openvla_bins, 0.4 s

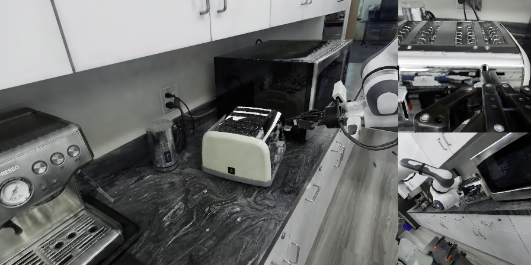R 323 -40 854, -83 7 56, 48 -43 77, 1. Camera 530, -8 -89 -44

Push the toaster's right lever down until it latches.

128 128 128 128 128 128 0
